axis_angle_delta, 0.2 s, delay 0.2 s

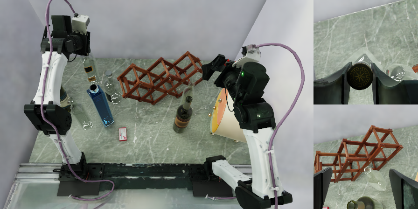R 282 -250 429, 98 11 -19, 4 -94 -33, 87. L 491 293 320, 81 -12 -57, -21 -97 -9, 28. Camera -191 -10 947, 52 -4 -85, 0 -100 4

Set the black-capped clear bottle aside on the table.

right position: 0.0 0.0 0.0
left position: 2.9 1.6 -1.1; rotation: -0.59 -0.55 0.60 9.0; gripper: 0.0
